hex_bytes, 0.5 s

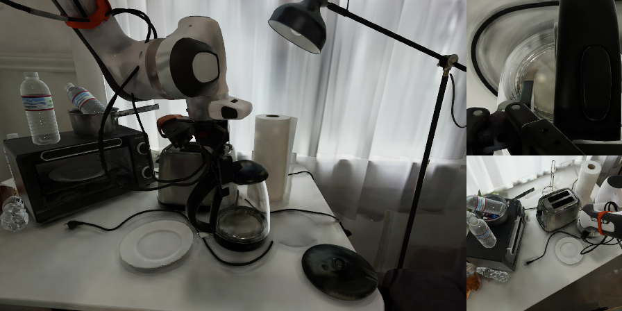R -29 253 504, 11 99 7, -41 -2 91, 71. Camera 403, 1 33 95, 100 -2 0

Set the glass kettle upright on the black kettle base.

8007F68077FD8067F7B4B
